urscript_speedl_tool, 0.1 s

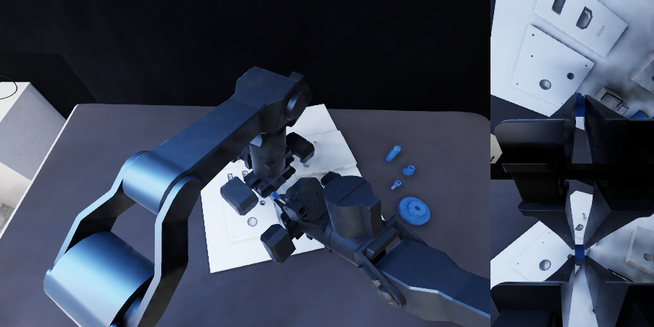R 52 466 197, -56 55 62, 75 0 67, 8. L 33 462 219, 7 99 -8, 75 0 67, 9. Camera 538, -3 85 53, 100 4 0

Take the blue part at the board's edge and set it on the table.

speedl(in_tool([0.000, 0.000, 0.000, 0.00, 0.00, 0.00]), a=5) # right
rq_move(179) # right
speedl(in_tool([0.000, 0.000, 0.000, 0.00, 0.00, 0.00]), a=5) # left
rq_move(246) # left
